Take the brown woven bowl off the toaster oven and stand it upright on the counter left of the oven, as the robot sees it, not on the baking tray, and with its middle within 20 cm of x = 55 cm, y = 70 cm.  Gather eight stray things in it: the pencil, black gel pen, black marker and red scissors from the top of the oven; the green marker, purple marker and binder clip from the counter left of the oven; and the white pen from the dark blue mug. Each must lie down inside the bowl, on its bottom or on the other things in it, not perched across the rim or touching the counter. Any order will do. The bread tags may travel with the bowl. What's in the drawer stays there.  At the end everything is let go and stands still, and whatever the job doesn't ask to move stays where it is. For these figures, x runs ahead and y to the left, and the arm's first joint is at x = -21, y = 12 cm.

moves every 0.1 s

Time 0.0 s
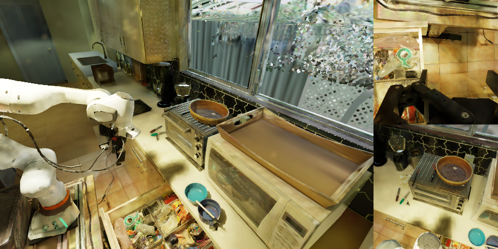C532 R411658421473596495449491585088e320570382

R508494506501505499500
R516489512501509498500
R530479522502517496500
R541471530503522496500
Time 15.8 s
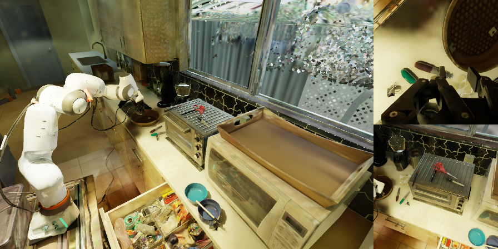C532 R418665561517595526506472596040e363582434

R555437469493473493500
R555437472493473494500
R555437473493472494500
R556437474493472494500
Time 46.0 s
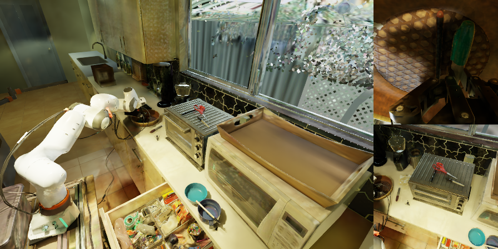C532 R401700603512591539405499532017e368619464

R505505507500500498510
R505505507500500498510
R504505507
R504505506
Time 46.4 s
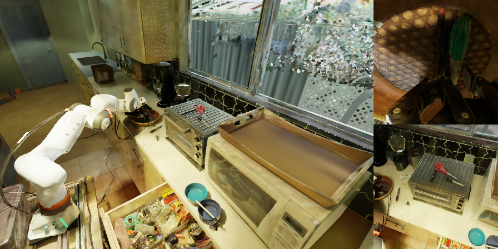C532 R401701604513591539405499532027e368620464

R503503505
R502501503
R502499501
R501498499
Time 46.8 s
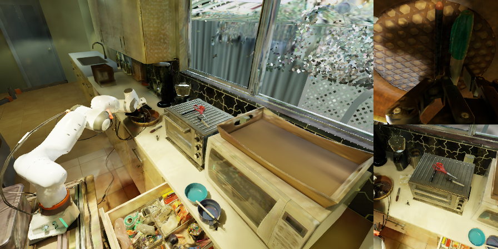C532 R402702605514591540405500532027e367623466

R501498497
R500499497
R500500497
R500500497
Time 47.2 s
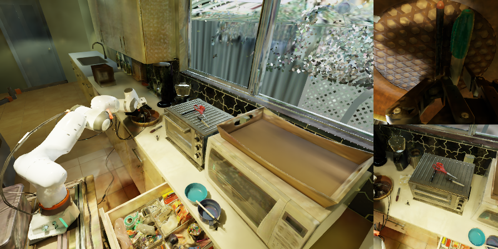C532 R402702605514591539405501532027e367623466

R500500498
R500499498
R500499498
R500499498
R499499498
R499499498
R499499498
R499499498
R499499498
R499499498
R499499498
R499500498
R499500498
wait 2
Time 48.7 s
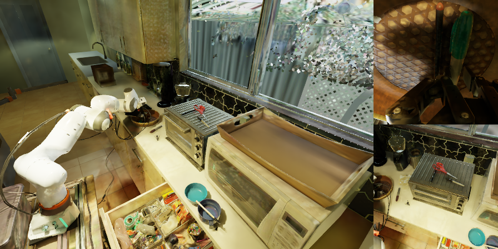C532 R402702605514591539405501532027e367622465

hold
hold
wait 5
R500492501
R500484501
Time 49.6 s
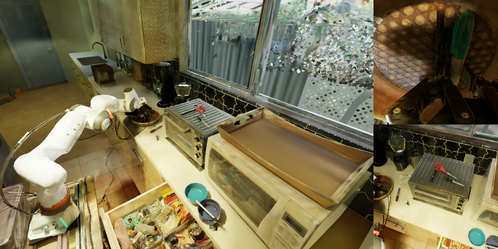C532 R402701605514591539405501532027e367622465

R500468500
R500456499
R509447487500502501518
R518443476500505503518
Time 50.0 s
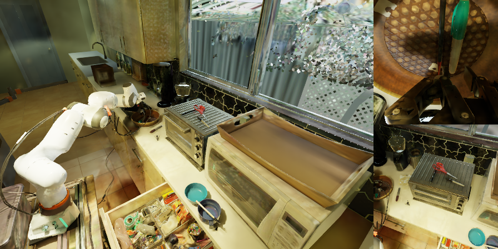C532 R404689604516591539406502533035e367616462

R533455456499508505515
R542469440499511507506
R548487430498512508500
R548499425499513509500
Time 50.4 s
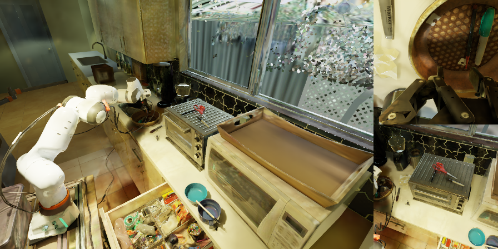C532 R419678589516592536410499544045e371604453

R544510430500513508500
R539517435501512508500
R530518447502510507500
R524517458502508505500
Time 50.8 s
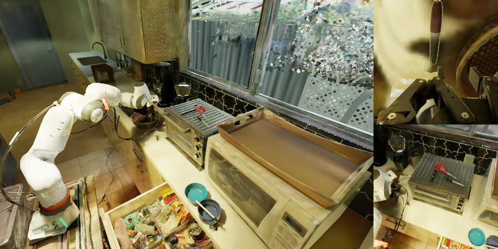C532 R434683569515594532417494556045e375596443

R516511472502505504500
R510506482503503503500
R504501493503501502500
R501498500503500501500
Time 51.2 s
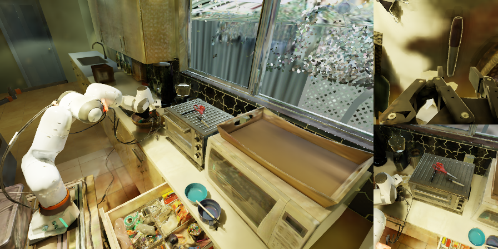C532 R438687561514594531420493560045e376593440

R499496504503499501500
R499495507504499501500
R499495507504499501500
R500496508504499500500
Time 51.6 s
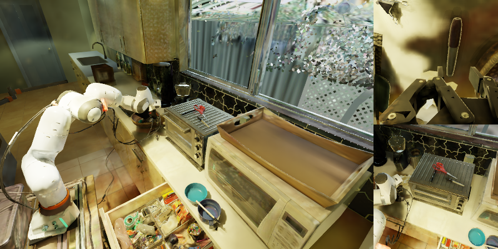C532 R438686561514594532420491560045e376593440

R500497506503498500500
R500498504
R500499502
hold
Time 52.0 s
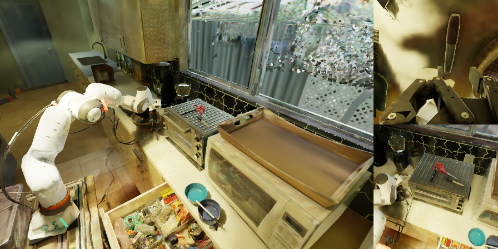C532 R438686562513593534420490559045e376593440

hold
hold
R501509503
R501517505
R502529509
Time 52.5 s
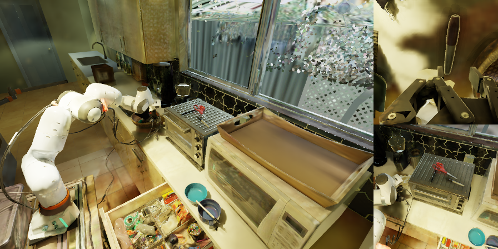C532 R437687562513593534419490558045e376593440

R504540513499501500500
R505544515
R506543517
R508534517
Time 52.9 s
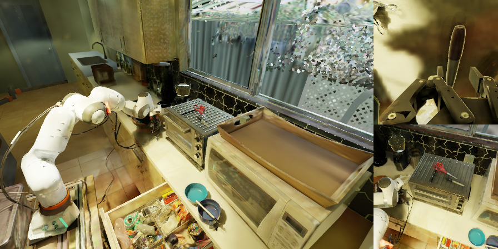C532 R437698563512594533420489558045e378597443

R509526517
R510518516
R509513515
R509509514
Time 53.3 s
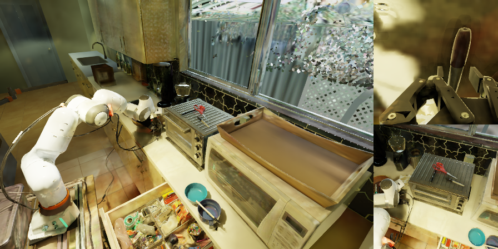C532 R437703564511593534420489559045e380601445

R508506512
R508505511500501497460
R508505510500501497460
R507505510500501498460
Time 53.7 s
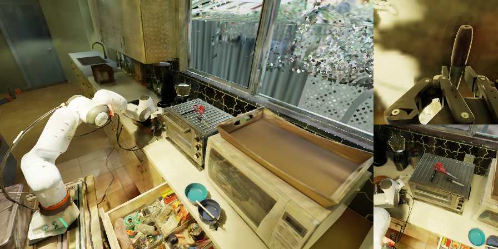C532 R438703565512593534419489558028e380601446

R506505509500501498468
R504504508500501499477
R502503504499501500481
R501504501499501500481
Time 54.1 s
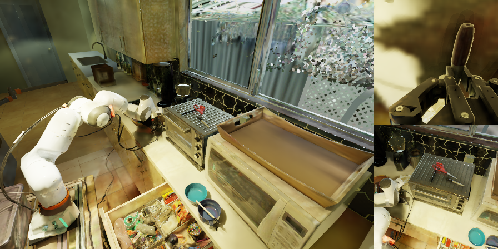C532 R439703568514593535420490559019e380603447

R500504498499501501481
R499504496
R499504496
R499504495
R499503495
R499497495
R499491495
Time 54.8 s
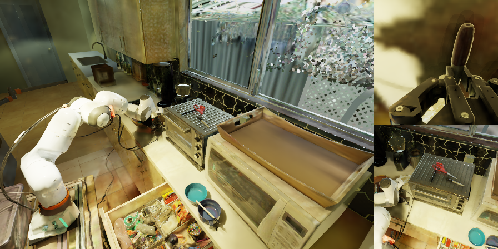C532 R439703568514593535420490559019e380604448

R498480495
R498468496
R498459496
R497453496
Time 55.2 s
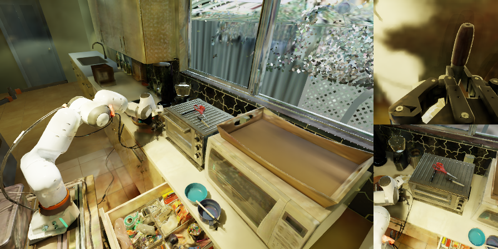C532 R441699568515593533420491560019e380603447

R495456495
R493462495
R492473495
R491481496
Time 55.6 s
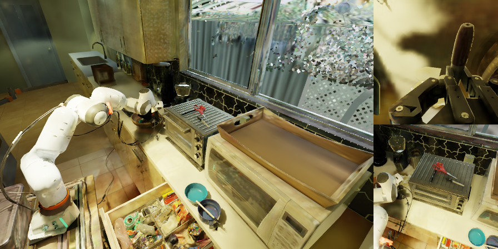C532 R441692568515593533420492560019e378600446

R492485496
R492487496
R492487497
R492487497
R492487496
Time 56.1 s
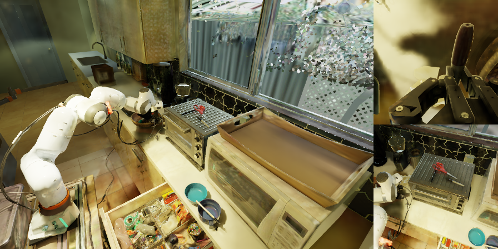C532 R440691569515593533420491560019e378600445

R494490496
R497495495
R498500494
R499503495
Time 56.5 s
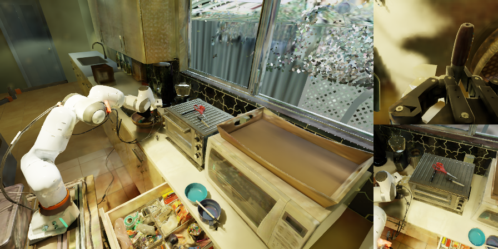C532 R439688568514593533421490560019e378598444

R500503497
R500502500
hold
R501499503
